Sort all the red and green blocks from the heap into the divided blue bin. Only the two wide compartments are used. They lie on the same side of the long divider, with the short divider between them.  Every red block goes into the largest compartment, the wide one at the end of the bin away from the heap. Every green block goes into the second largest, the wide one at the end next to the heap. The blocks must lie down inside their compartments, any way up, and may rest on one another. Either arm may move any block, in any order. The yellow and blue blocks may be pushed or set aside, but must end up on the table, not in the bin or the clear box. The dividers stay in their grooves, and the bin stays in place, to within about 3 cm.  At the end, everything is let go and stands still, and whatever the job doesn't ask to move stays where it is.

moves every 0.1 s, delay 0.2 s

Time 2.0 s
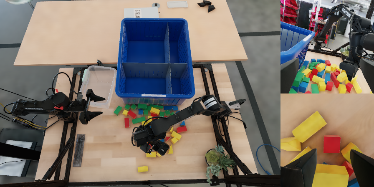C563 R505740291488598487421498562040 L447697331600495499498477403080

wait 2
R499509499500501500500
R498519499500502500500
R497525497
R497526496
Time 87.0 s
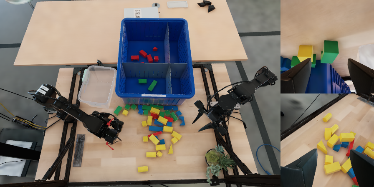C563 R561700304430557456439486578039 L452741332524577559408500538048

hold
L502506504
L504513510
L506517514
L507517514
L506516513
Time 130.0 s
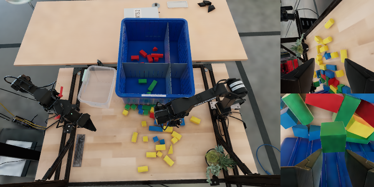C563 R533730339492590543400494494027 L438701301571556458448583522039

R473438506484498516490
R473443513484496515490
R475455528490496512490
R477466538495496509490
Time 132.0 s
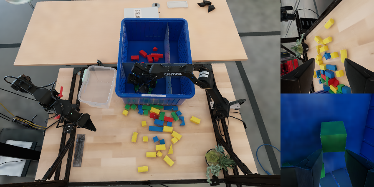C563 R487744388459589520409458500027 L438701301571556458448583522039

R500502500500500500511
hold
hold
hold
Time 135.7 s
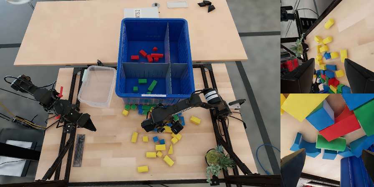C563 R539740329538587532436499577070 L438701301571556458448583522039

hold
R503500499500493500500
R507500499501486500500
R509507502501489500500
R508514505500497500500
R507518507
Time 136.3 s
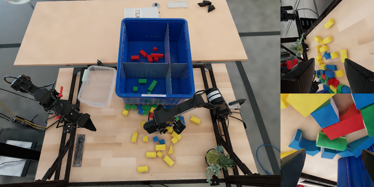C563 R541740329534587536428499569070 L438701301571556458448583522039

R507518507
R507518507
R507518507
R507516506
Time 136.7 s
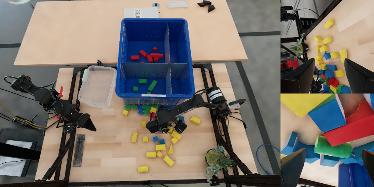C563 R544746331534587536428499569070 L438701301571556458448583522039

R507515506
R504509504500499500470
R501503501500499500470
R500500500500500500480
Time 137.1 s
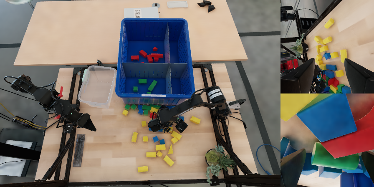C563 R547753334533587536428499569065 L438701301571556458448583522039

R500500500500500500481
R500500500500500500481
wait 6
R500487500
R500474500
R495455497503491502490
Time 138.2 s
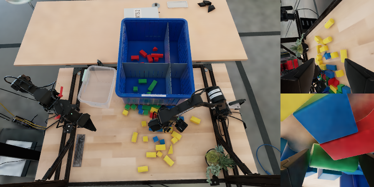C563 R547753335533587536427499569059 L438701301571556458448583522039

R491443494507481505490
R482435490507481516490
R476434490504487525490
R470435492498502533490
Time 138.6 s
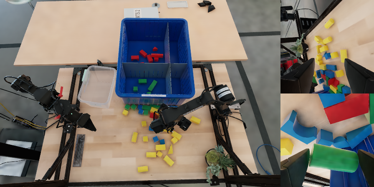C563 R544734333522587545418492556059 L438701301571556458448583522039

R468437496492513538490
R470446505488524536490
R473454511486529533490
R477465519483534527490
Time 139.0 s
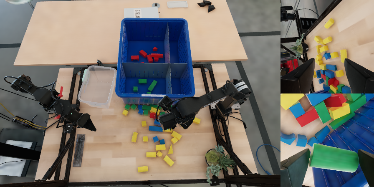C563 R533709330484590541432460562059 L438701301571556458448583522039

R479472523481536524490
R481481527480538520490
R481485527480538519490
R482491530479539516490
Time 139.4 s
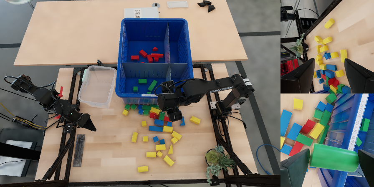C563 R523695338468590531485463592059 L438701301571556458448583522039

R482495531479539515490
R482501531478539514490
R481504531477538513490
R479512531476538511490
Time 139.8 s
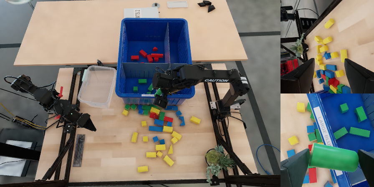C563 R517692348464590525536489593059 L438701301571556458448583522039

R478518529475538510490
R473533528475537508490
R470543528475535507490
R468554525481526505490
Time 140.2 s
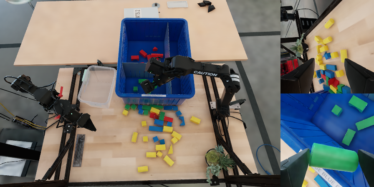C563 R507699362462591515582526552059 L438701301571556458448583522039

R468559522487517503490
R470561516493509503490
R474561514496506503490
R480553508497502502490
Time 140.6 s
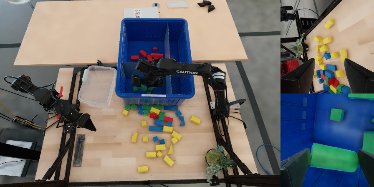C563 R495721371460592506591539515059 L438701301571556458448583522039

R486546505
R492532502
R494523502
R497511501500501501514
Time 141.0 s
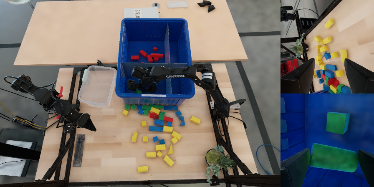C563 R488741374459591504591541510059 L438701301571556458448583522039

R499504500500501501514
R500501499500500500512
hold
hold
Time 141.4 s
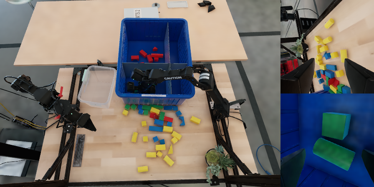C563 R486746374458591504591541510071 L438701301571556458448583522039

hold
hold
hold
hold
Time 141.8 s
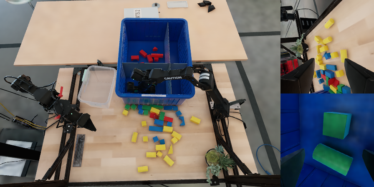C563 R486746374458591504591541510072 L438701301571556458448583522039

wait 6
R506488499
R513476500
R518458495500500500463
R521445492500499501463
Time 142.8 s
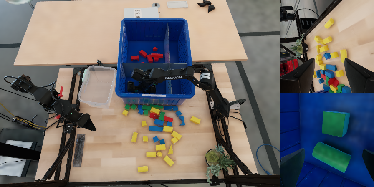C563 R488743374458591504591541510072 L438701301571556458448583522039

R520436485500495501475
R518433481501492502494
R518436475507482502500
R518441471512473503500
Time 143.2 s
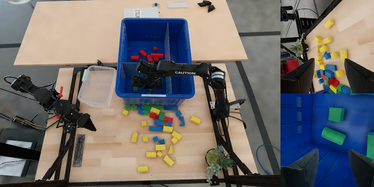C563 R495724371458591503590542512036 L438701301571556458448583522039

R514458471519464500500
R511473474523461498500
R509487477525460496500
R509491479525460496500
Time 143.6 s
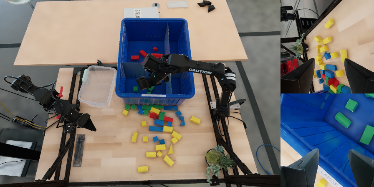C563 R502700359455589501575537555036 L438701301571556458448583522039

R508495481526460495500
R507498481526461494500
R507500481525461493500
R507501483525461492500
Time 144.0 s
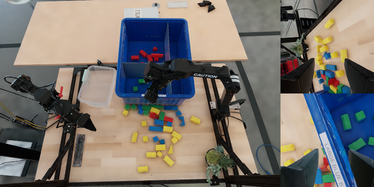C563 R505696351457590507532508594036 L438701301571556458448583522039

R507503483525461491500
R507503483524461491500
R508505482524460490500
R509508483523460489500
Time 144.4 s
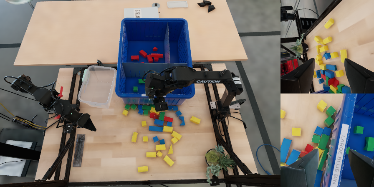C563 R507697344460591514483478596036 L438701301571556458448583522039

R509512483522460487500
R509517485521461485500
R513530486519461481500
R517541488517463477500
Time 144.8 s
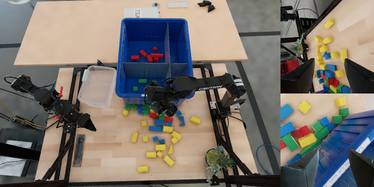C563 R512701336464591522428459555036 L438701301571556458448583522039

R522556495511472475500
R524563499506482475500
R523561504498497480500
R519552506493507487500
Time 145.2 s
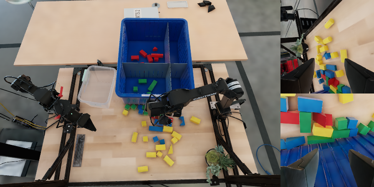C563 R520719333483595527402480508036 L438701301571556458448583522039

R513536506491512493500
R510526505492513496500
R504511503495508499500
R502504501498503499500
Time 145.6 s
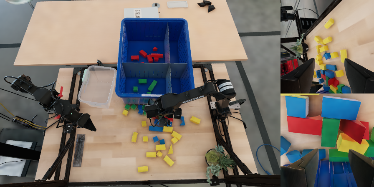C563 R527737335501598520402498517036 L438701301571556458448583522039

hold
hold
hold
hold
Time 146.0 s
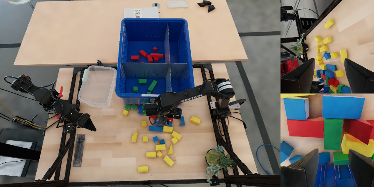C563 R527739336503598517403499523036 L438701301571556458448583522039

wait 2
R500505501
R501510501
R502514502
R502514502500501500500
R501513502
R501513502
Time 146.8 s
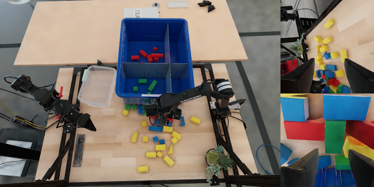C563 R528742336503598517403499523036 L438701301571556458448583522039

R501513502
R501513502
R501512502
R501512502
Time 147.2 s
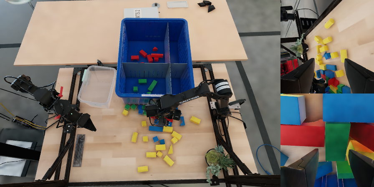C563 R528748337503598517403499524036 L438701301571556458448583522039

R501507501500500500477
R499502500500500500477
R500500500500500500486
R500500500500500500486
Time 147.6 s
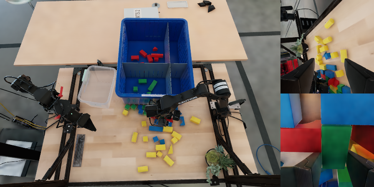C563 R528752338503598517403499524027 L438701301571556458448583522039

R501500500500500500486
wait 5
R500487500
R500473500
R497452495506491500490
R494439491513483500490
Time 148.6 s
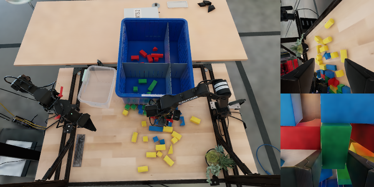C563 R528749338503598517403499524027 L438701301571556458448583522039

R489430490511484505490
R486429490506489508490
R483429495500495512490
R482429501496498515490
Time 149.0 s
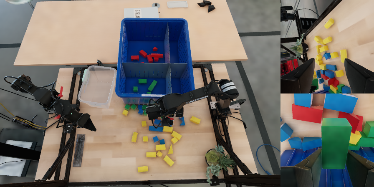C563 R526728335498596529400496506027 L438701301571556458448583522039

R484440515497500514490
R484451525499501511490
R485466543503501506490
R485476557505501503490
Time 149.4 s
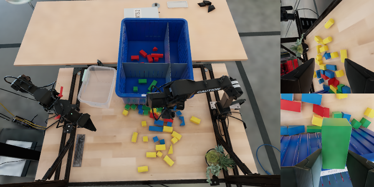C563 R518699336478594525403476504027 L438701301571556458448583522039

R486496566506499498490
R486508570507498495490
R486525566506496492490
R485536561506495491490
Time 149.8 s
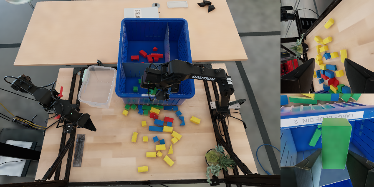C563 R512693359476592530403474502027 L438701301571556458448583522039

R486546554505497492490
R488552551504499494490
R491559540510502493490
R494562532517503492490
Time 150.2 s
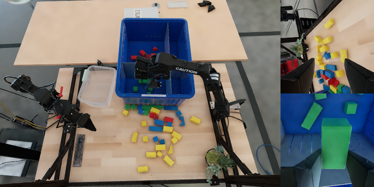C563 R506709383485592536401486496027 L438701301571556458448583522039

R496555520516502493490
R499547515511501496490
R500532511506501498490
R499523508
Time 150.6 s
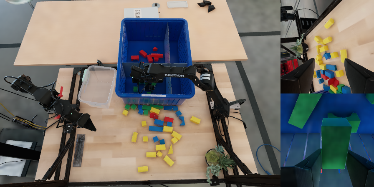C563 R503732394494585553400495496027 L438701301571556458448583522039

R499510504500500500514
R500504501500500500514
R501502500500500500511
hold
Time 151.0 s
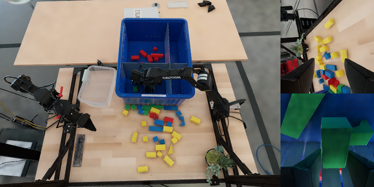C563 R503740397495583556400496497034 L438701301571556458448583522039

hold
hold
hold
hold
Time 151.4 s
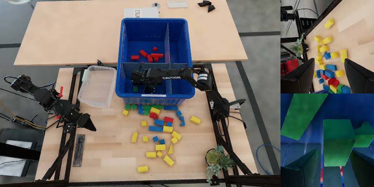C563 R504740397495583556400496497039 L438701301571556458448583522039

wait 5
R500488495
R501475490
R500454485491498504528
R501443482482497506528
R506439471481497507517
R512445460484497504500
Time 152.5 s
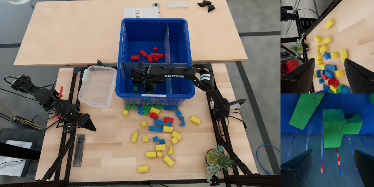C563 R504731393494584553400495496050 L438701301571556458448583522039

R515454450491498503500
R519458445496499503500
R520464440497502505500
R521467438495504507500
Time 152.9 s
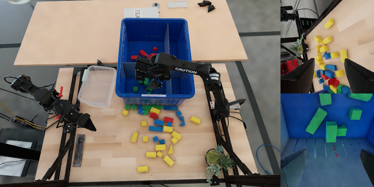C563 R509706376486594532401487494066 L438701301571556458448583522039

R521478438490507509500
R520487438486510510500
R519507446485509505500
R518522453487506501500
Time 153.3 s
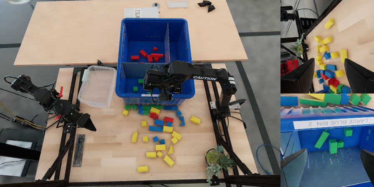C563 R518694352479594525403477503066 L438701301571556458448583522039

R518544464493500495500
R519557469497495491500
R520566478498494489500
R520567484498495489500
